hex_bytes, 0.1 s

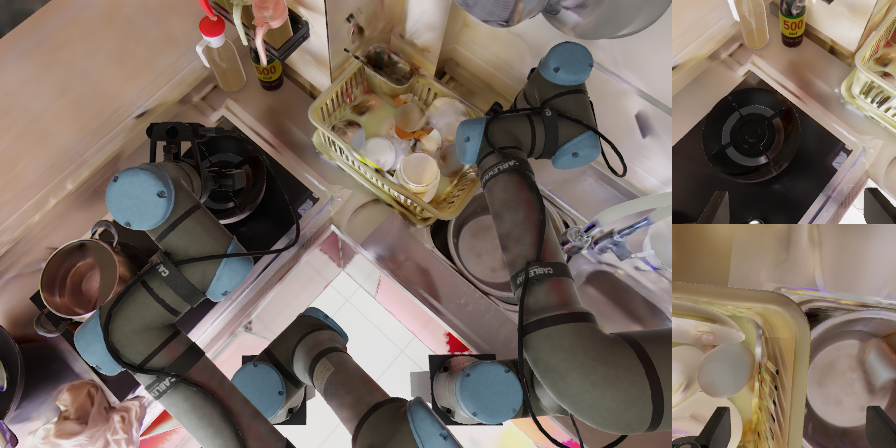R 347 966 492, 2 100 6, 82 2 -57, 88. L -261 777 344, -3 87 49, 100 3 0, 88. Camera 1218, -4 95 30, 100 4 0

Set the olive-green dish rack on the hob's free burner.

8288038597E67DB836000800800800800800800000
